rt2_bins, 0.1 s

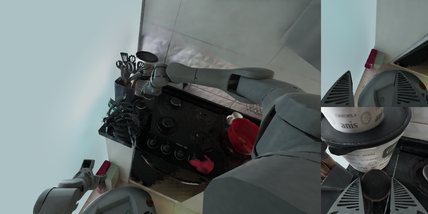R 671 -312 87, 53 -16 -83, -34 -94 -4, 80. L 349 80 -183, 40 -14 -90, -34 -94 0, 119. Base. Head -26 48. Camera 59 -1 662, 59 -42 -69, -38 -90 22

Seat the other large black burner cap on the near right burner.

0 129 133 127 132 126 131 133 128 128 128 128 128 128 2 128 128 128 128 128
